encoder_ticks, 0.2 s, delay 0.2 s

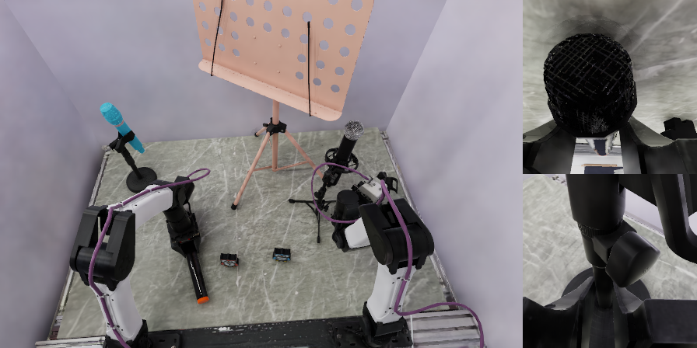R joints 7 111 31 67 55 13, 397 -393 79, 65 -75 -12, -76 -65 -4, 16. L joints -16 114 73 -57 5 -32, 268 194 23, -16 -5 -99, 28 -96 0, 37. Camera -84 -25 924, 57 -2 -82, -6 -100 -2
2128,3313,2404,2810,2679,2193,16,1868,3344,2876,1396,2101,1686,37

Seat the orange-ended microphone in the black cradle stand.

2123,3223,2400,2728,2674,2192,0,1867,3306,2914,1329,2098,1688,0
